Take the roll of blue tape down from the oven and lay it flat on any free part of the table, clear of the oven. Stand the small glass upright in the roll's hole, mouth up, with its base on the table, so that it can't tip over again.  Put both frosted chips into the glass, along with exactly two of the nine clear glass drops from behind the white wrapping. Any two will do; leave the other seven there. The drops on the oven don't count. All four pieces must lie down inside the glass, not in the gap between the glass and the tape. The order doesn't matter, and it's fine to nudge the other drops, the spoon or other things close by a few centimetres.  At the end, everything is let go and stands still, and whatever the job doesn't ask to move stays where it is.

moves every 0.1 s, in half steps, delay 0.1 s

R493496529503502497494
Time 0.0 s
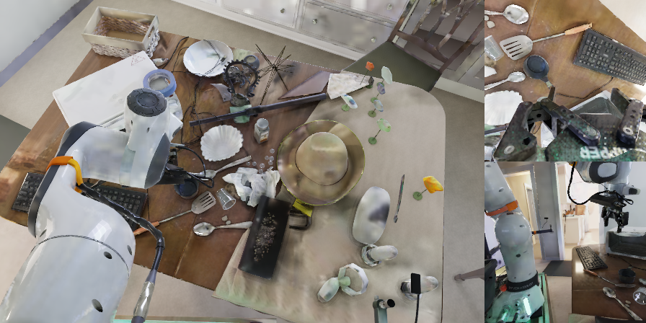C563 R436698341474596507405475483088e457596224

R487494559507504496494
R482490588511508493495
R483492581509508494500
R481494588506508492494
R481492596508508492494
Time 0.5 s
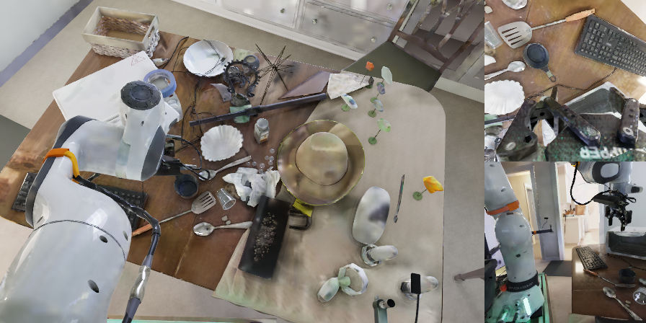C563 R435697350476596513404478484082e456596228

R479490607510508491495
R481492590508506492500
R480492593508508492494
R481490596508508492494
R477488606510510491494
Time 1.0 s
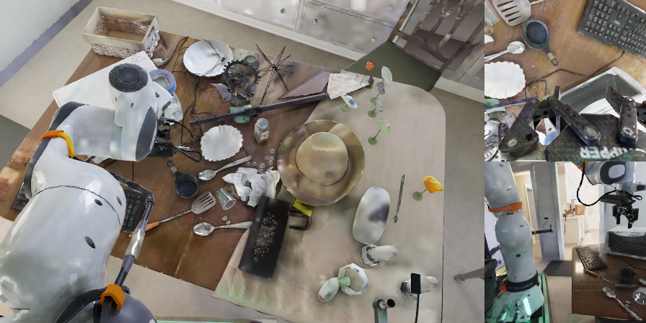C563 R432696366481596519402483487070e453597240

R481490590509508494500
R480492593509508494494
R479492597511508493494
R478490608512510491500
R479492591509508494500
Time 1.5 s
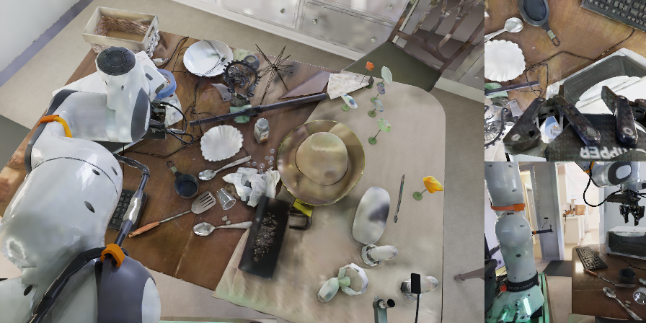C563 R429694379485596525401487490064e451599249

R478492593509508494494
R479490599511508493494
R478488610512508491495
R479490591509508494500
R478492595509508494493
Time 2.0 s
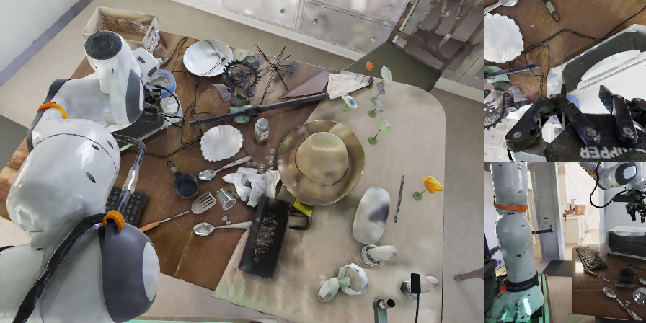C563 R426692394490594531401492494058e449602259

R479492599511508493493
R479488605512510491494
R482490592511508493500
R482492588509508494494
R486494578509506494494
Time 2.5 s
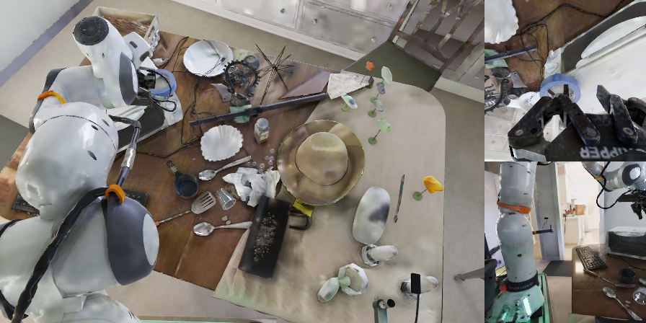C563 R422691408495593537400496497050e446607269

R490492571507506494495
R490494563507506494500
R491494552505506495500
R493494543505506495500
R495494536503504495500
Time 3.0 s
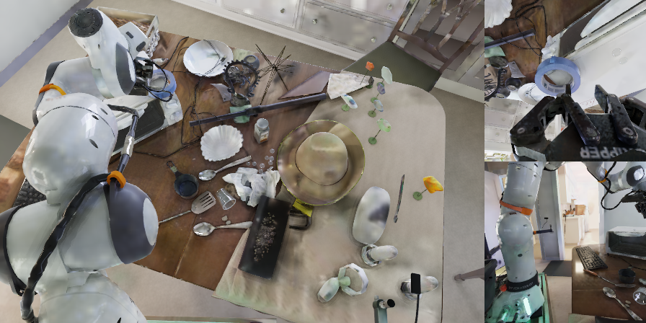C563 R420690418497591541400498499044e444612276

R497494534503504495500
R498494532501504496500
R498496530501504496500
R498498523501504496500
R498498517499504496500
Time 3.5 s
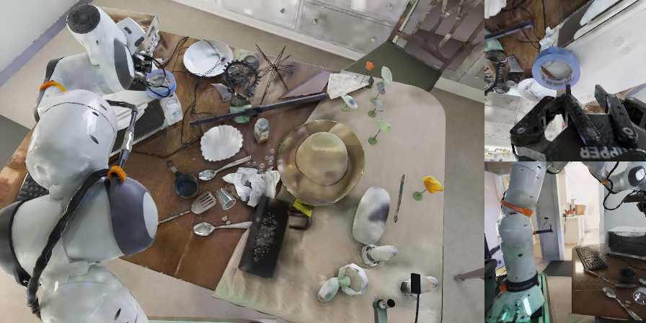C563 R419689422498590543400498500044e443614279

R499498513
R500498508
R502498506
R501498504
R501498504
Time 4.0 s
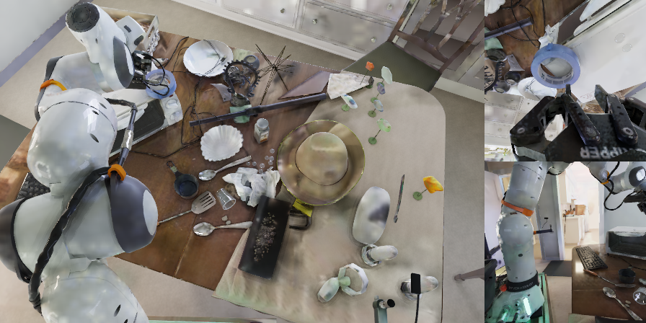C563 R419689423499590543400499501044e443615280

hold
hold
hold
hold
hold
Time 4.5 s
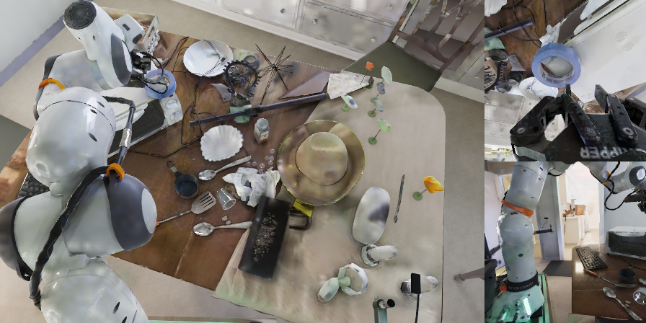C563 R419689424501591542400500502044e442616281

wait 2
R502520506485500500500
R502542514471500500500
R501558525461500502500
R496568540456498506500
R494570545465496508500
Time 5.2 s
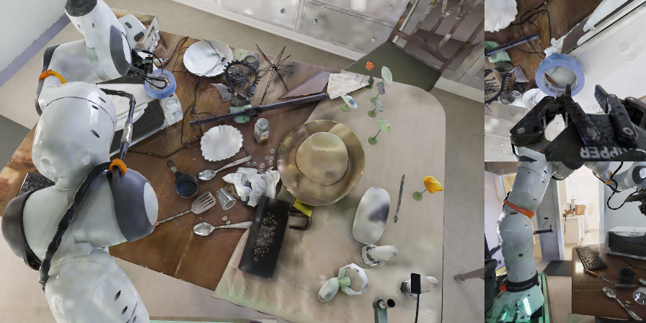C563 R421694422504596528400503504044e441622286

R490570546475494509500
R488564541488494508500
R488560530494492510500
R489542520498492509500
R491528513499494511500
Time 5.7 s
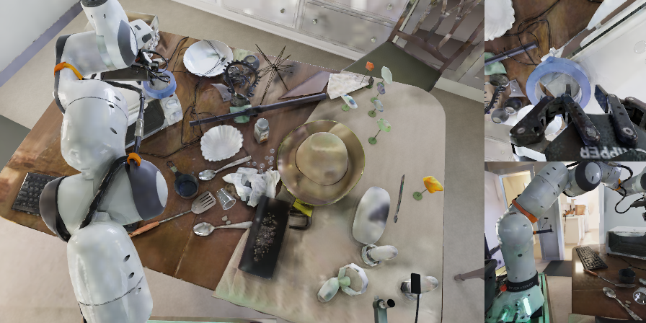C563 R421707427505599514400504505044e439639299

R492512510501494510500
R492502508501494510500
R492498508501494510460
R492498508501494510460
R491500506501494510460
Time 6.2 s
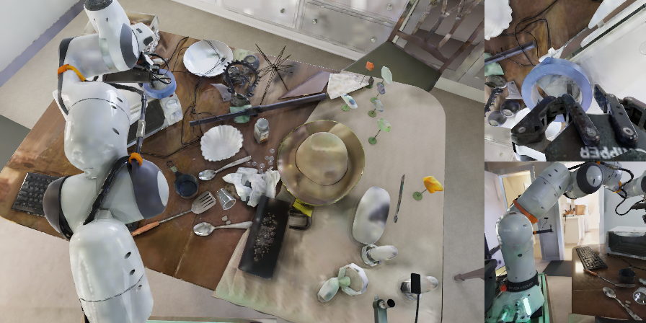C563 R421710428505599514400504504037e439641300

R493502506501494510469
R495502505500496508479
R497502505501498504481
R497502505501498502481
R497504503502500499482
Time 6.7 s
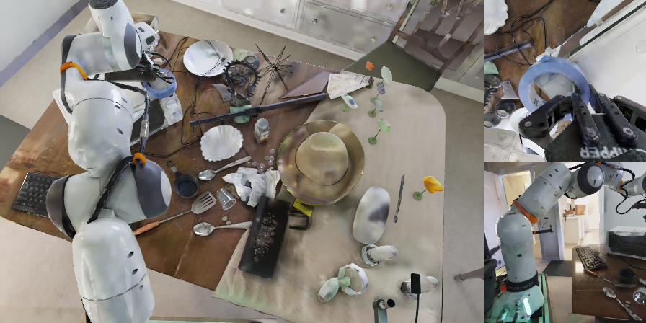C563 R420710428500599513400500502019e440641300

R499502502
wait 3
R499484496
R498466492
R499450488
R498432484
R499440482
R501452481
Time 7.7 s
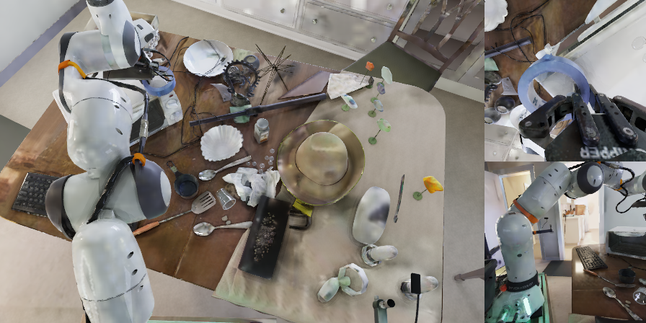C563 R419705429500599516400500501019e440641300

R504470478
R504480478494502500490
R504484478494502500490
R504484478494502500490
R505482482
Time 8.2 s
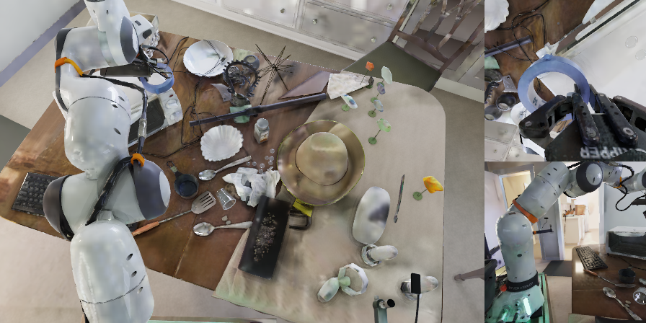C563 R419703428500599515400499501019e440639299

R505484486
R504490491
R503498495
R503504497
R504508499
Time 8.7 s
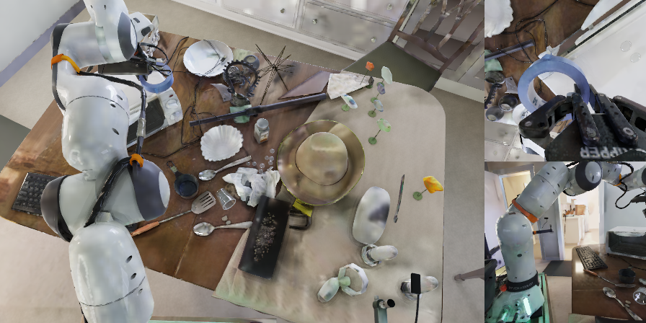C563 R420700426500599514400499502019e441638299

R502506499
R502504499
hold
hold
hold
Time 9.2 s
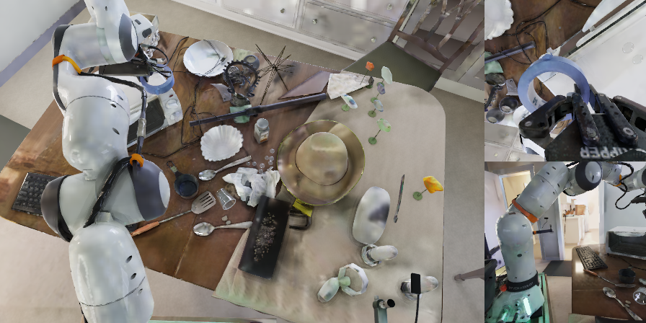C563 R420701426500599513400500502019e441638299

R499498502
R499498504
R499500504
R499500504
hold
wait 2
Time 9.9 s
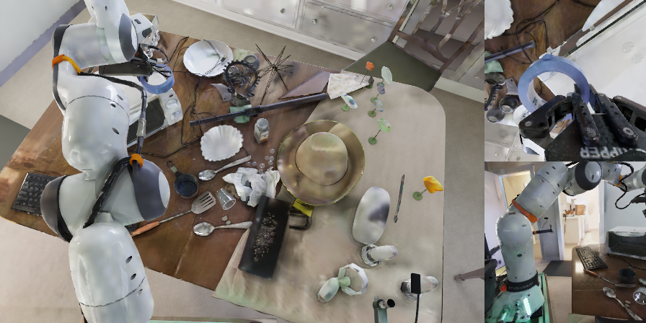C563 R420701426500599514400500502019e441637298

hold
R492502471
R484502442
R478500413
R481496416
R484494405
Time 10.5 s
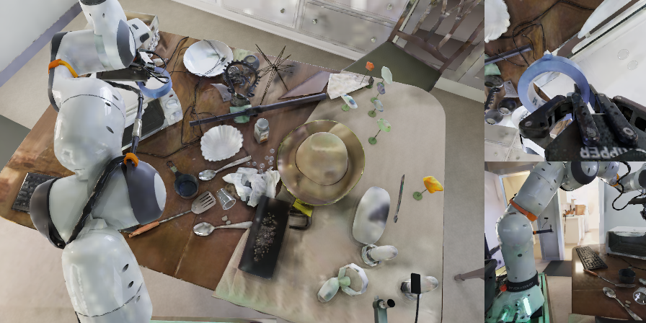C563 R417702420499599515400499502019e441629293

R487494398
R487498392
R490498411
R489498408
R487498408501498496490
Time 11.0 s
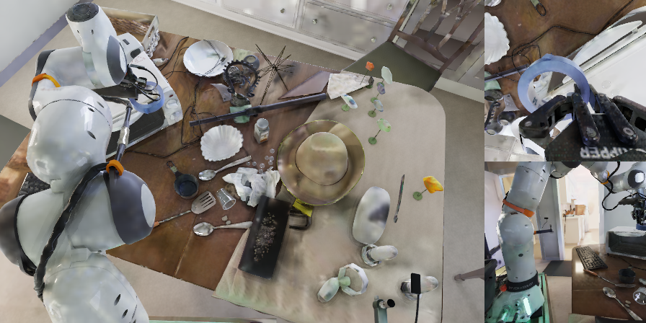C563 R414702407498599513400498503019e441617282

R485498400502498493490
R489496420502498493490
R488498418502498493490
R488500416503496495490
R484506411503496495490
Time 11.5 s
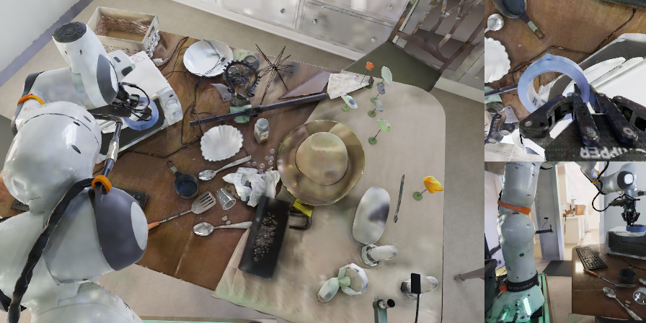C563 R411703391499599513400498503019e442609271

R487502431503498495490
R486518435505498495490
R486532440505498495490
R485550436505496495490
R487538454503496495490
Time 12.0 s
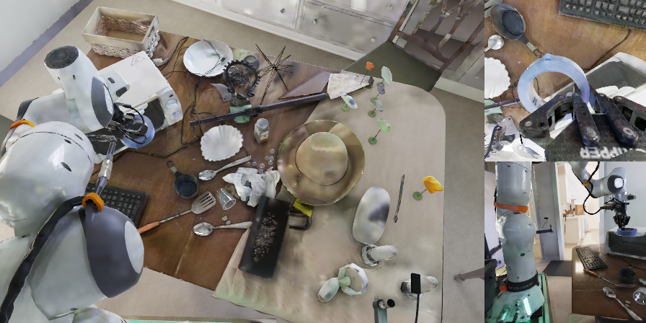C563 R408709376499599512400499503018e443604262

R489546466503496497490
R490554480505496496490
R491568484505496496490
R489554491503496497490
R486562495503496495490
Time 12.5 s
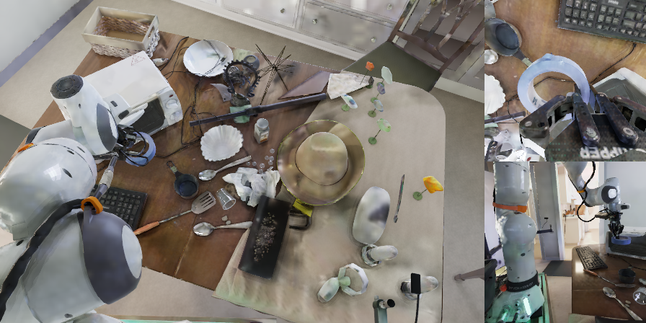C563 R408720369499599513400499503018e443603260

R484570502503496495490
R484584502503496497490
R483568507
R484572509
R483576513
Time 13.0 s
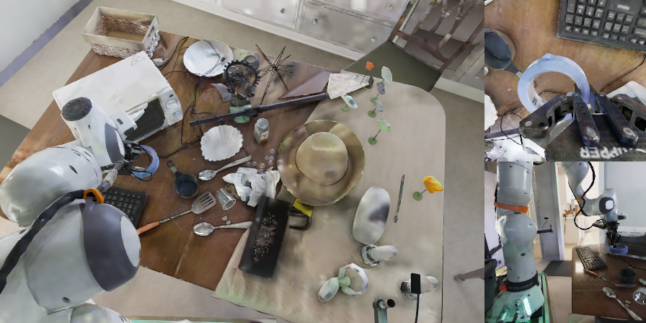C563 R408733365499599513400499503018e441605264

R483578513503496497490
R483584515503496495490
R484582517503496495490
R484566519
R485556523
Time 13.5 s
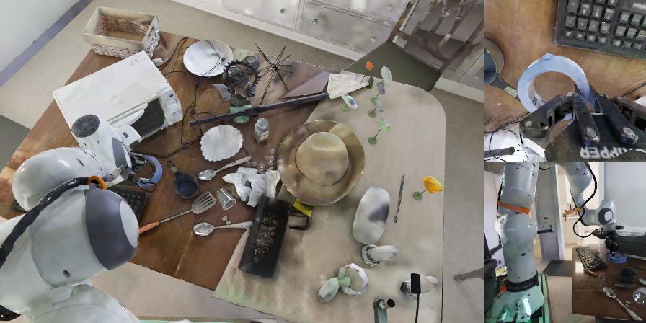C563 R407748364500599513400499503018e439609271

R486546525
R486540525
R486534526
R486530526
R485526527
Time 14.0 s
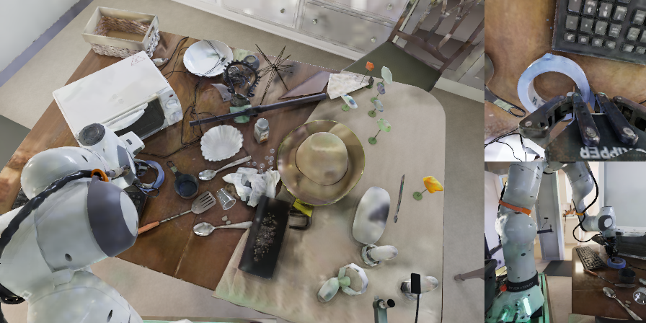C563 R407756363500599513400499504018e437613275

R485520527
R485516527
R485514529
R485514529
R485514529
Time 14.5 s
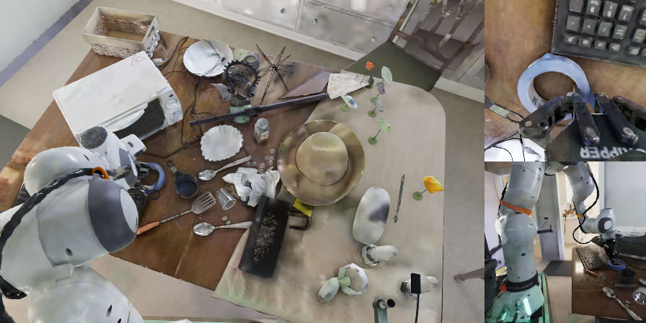C563 R407758363500599513400499504018e436614277

R483514529
R483516529
R483514529
R483514528
R483512528
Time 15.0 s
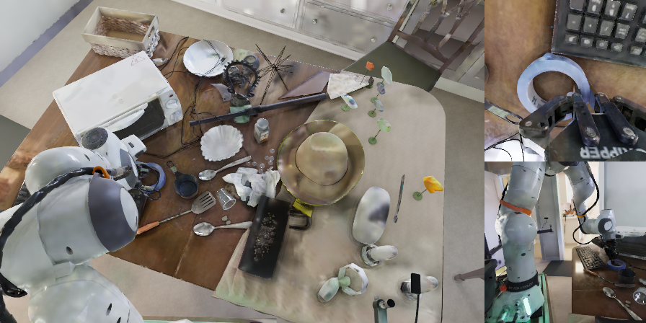C563 R408759363500599514400499503018e436615277

R483512528
R483512528
R483512528
R484512525
R487510520
R490510517
R492510515
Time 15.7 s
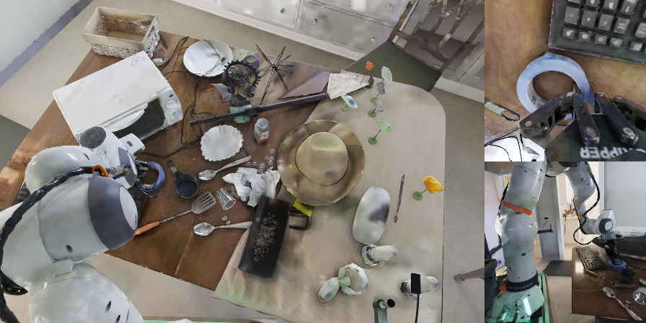C563 R407759365500599514400500502018e435615278

R493510512
R494510510
R496510507
R497510505
R497510505
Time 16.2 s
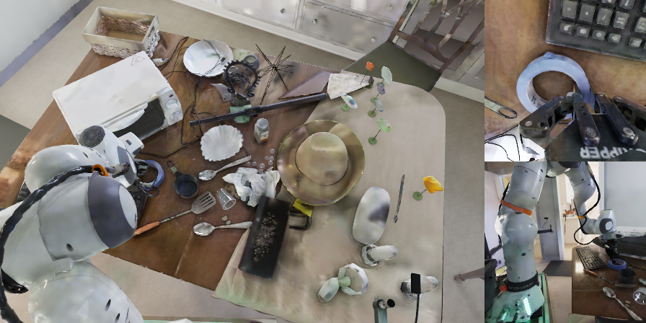C563 R406759366501599515400500502018e435616279

R499510502
R499510502
R499510502498500501517
R499510502498500501517
R499510502498500501517
R499504502498500501509
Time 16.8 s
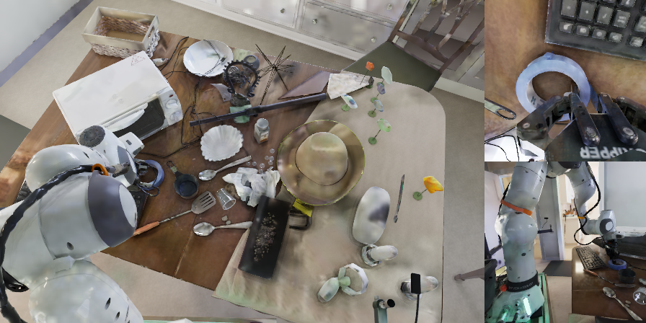C563 R406761366501599514400501502030e435617279

R498496501
R499496496
R501496496
R500496494
R500496494
R500496494
R500496494
R500472494
R500448494
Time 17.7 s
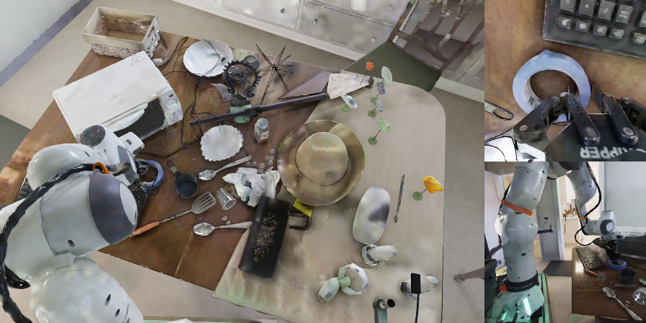C563 R405761367501599514400501502035e435617280

R514408490501504504500
R527370486502510508500
R559354472504518514500
R584354452505522517500
R573394447504514514500
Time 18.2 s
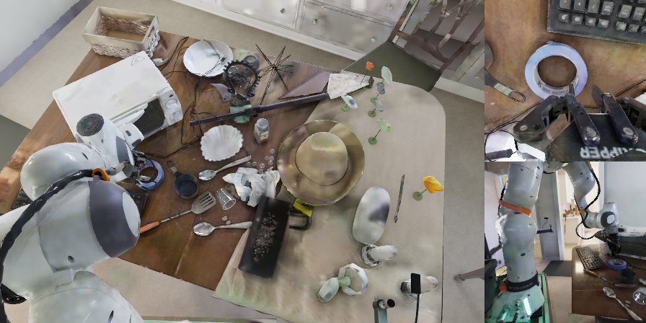C563 R408748369498599516400496509035e438612274

R579430439504514514500
R578458435502516516500
R585472438505520517500
R568478452506514513500
R573478455510516514500
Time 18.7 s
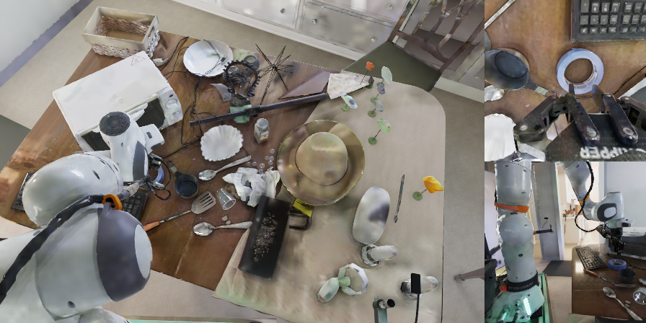C563 R422738363491598516403487522035e446604262

R575478457511516516500
R587480454511520518500
R574480459511516511500
R578478458511516511500
R580478458511518511500
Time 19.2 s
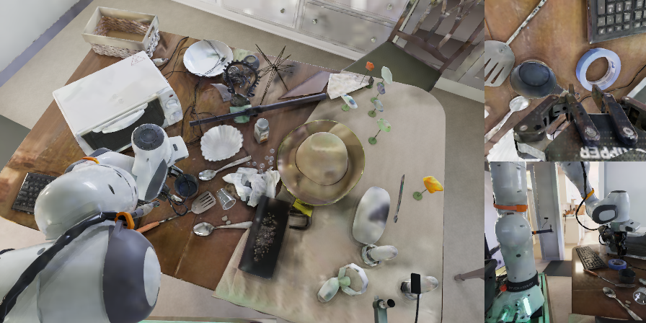C563 R435737357483596520409477534035e450601256

R591478454512520513500
R580478459511516509500
R584478458511516509500
R583480456511518511500
R591480452512522513500
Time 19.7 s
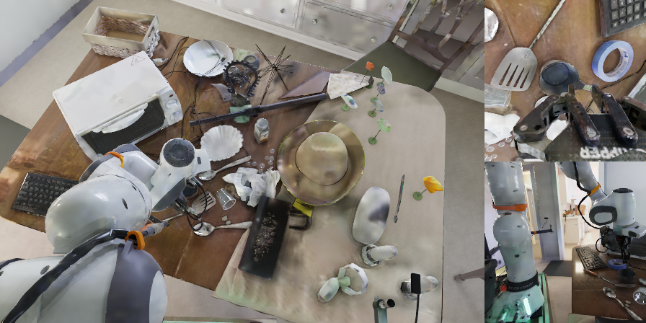C563 R449737353478594526416468544035e453599252

R576482459509516512500
R577482456509516512500
R577482454508518514500
R584482452509520516500
R569482456508516514500
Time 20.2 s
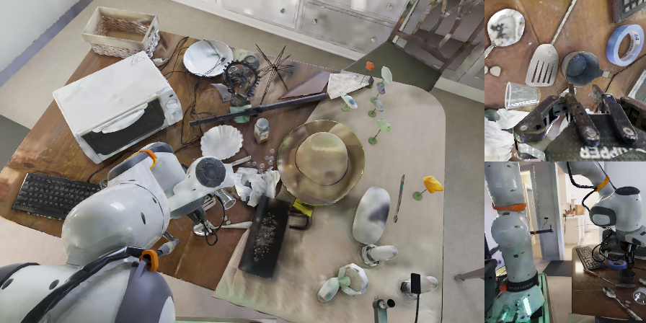C563 R466736347474591533427459555035e457599248

R569486456508516514500
R571490456511518516500
R575494455511520516500
R566494459510518514500
R558496461508516512500
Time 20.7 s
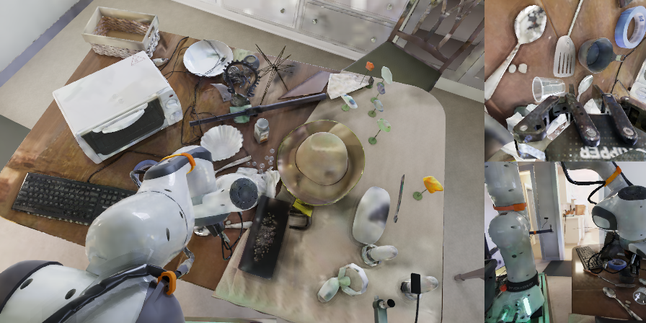C563 R478737342470587539438451562035e460598246

R547498466507514511500
R542500470506512509500
R538504473506510507500
R532506475505508505500
R527506478504506505500
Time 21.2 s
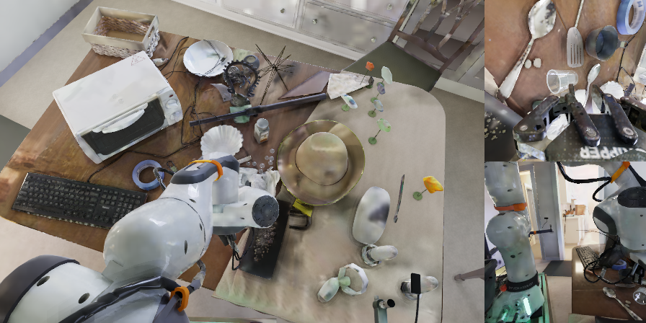C563 R487737339468584544447446565035e462598245

R523506479503506503500
R524504481503506503500
R524504483505506503500
R525504485505504503500
R521504486
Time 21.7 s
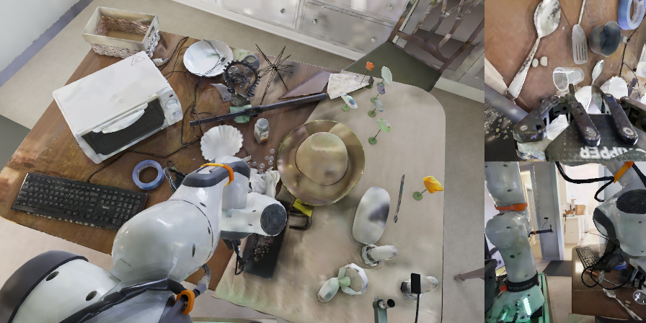C563 R491738336467583546452444567035e463599246

R516502489
R512500492
R509498495
R509498495
R509498495
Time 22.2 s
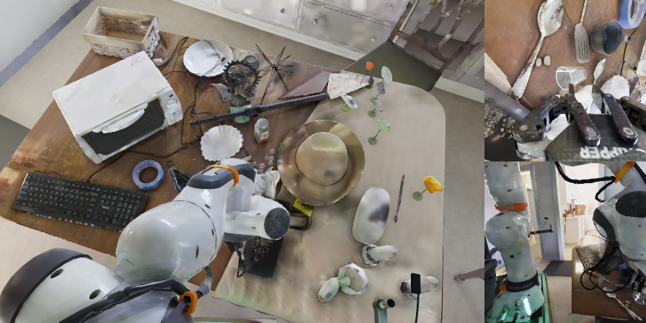C563 R492739335467582546452443567035e464599246

R509498495
R505498496
hold
hold
hold
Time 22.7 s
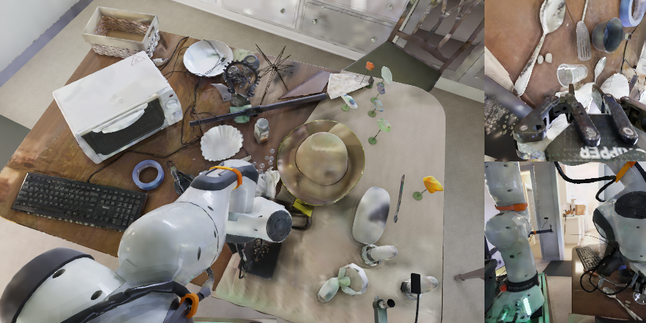C563 R493738335467582547452443567035e464599246

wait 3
R489520507
R483538515500502500500
R482548517
R482556519
R487552522
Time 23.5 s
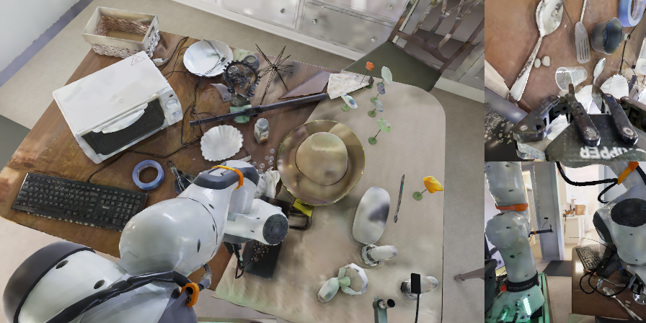C563 R491741336467581549454441566035e464599249

R494546522
R498538521
R499532519
R499528519
R496526518
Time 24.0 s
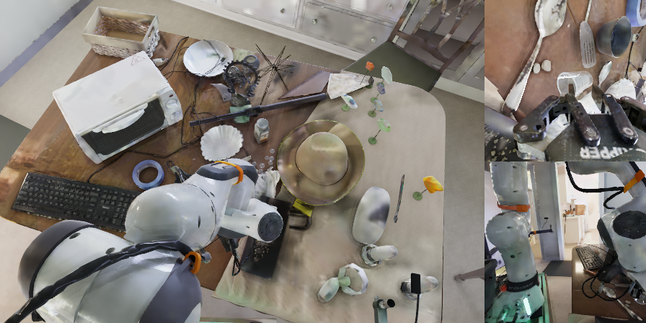C563 R489747338467581548454441566035e464602257

R495526518
R494526516
R497522513
R499518511
R500514508
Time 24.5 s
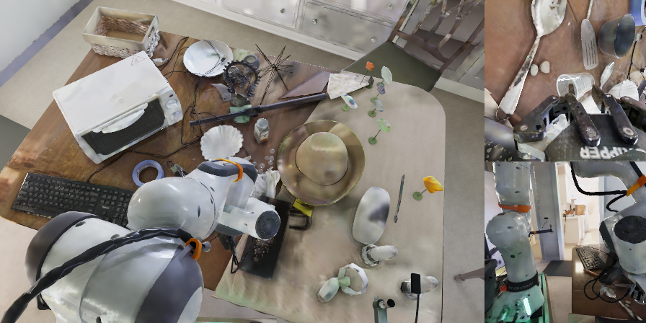C563 R488750340467581548453442566035e464603260

R500510508
R500508506
R500508506
R501508504
R501508504
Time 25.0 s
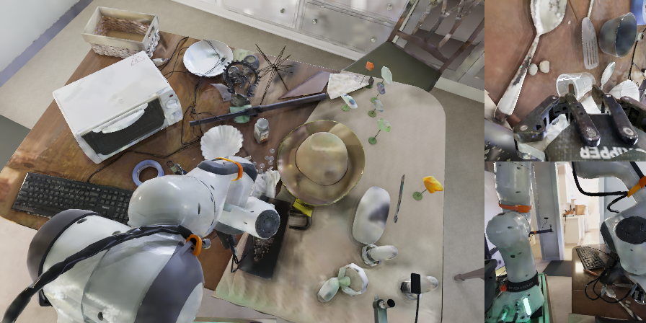C563 R488751341467581548453442566035e464604262

R502506501
hold
hold
hold
R504498499
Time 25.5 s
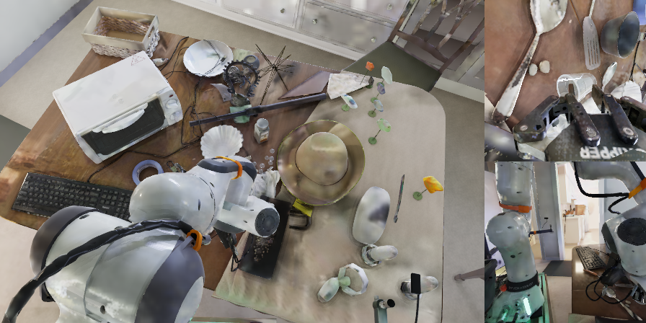C563 R488752341467582547453442567035e464604263

R502498499
hold
hold
hold
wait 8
R499496498498500501466
